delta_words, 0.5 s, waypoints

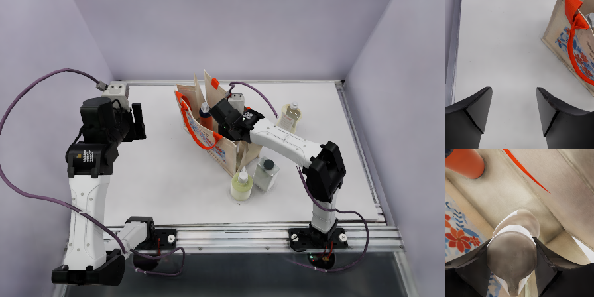R 33 796 519, -3 76 65, 100 2 3, 47. L -272 617 434, -2 51 86, 100 0 3, 57. Camera 961, 0 87 50, 100 0 0

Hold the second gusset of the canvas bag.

R right 15 down 2 near 10 tipnear 1 tipright 2 close 45 L right 0 tipaway 0 open 1
